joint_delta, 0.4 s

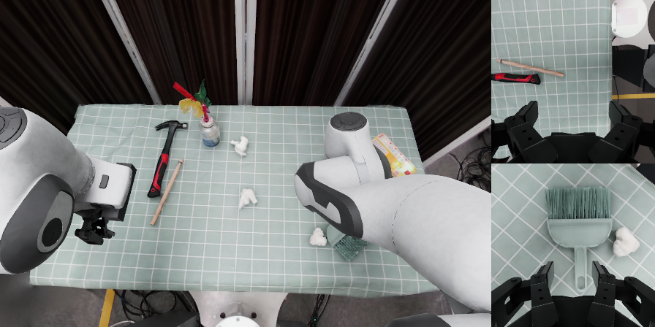R joints 4 12 -2 -135 -15 132 105, 450 -269 84, -23 -20 -95, -68 73 1, 47. L joints -1 -40 1 -153 1 111 45, 327 253 301, -3 0 -100, -100 0 3, 85. Camera 206 -22 896, 39 3 -92, 8 -100 1

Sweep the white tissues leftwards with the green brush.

R510503500475476509529499
